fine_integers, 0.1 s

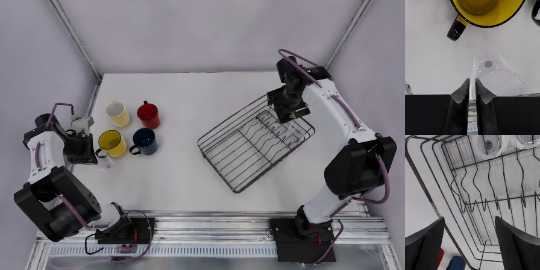R 371 -229 193, 34 -16 -93, -91 -32 -28, 67. L 216 428 117, 34 -12 -93, -1 -99 12, 6. Camera -113 13 858, 50 3 -86, 1 -100 -3
37082,-22903,19302,-24251,17848,-5792,6655,21615,42775,11717,29747,200,5204,571

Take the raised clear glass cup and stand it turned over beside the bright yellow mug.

37576,-26841,17395,-25241,20621,-6614,6626,20036,43871,7873,30284,440,4333,0
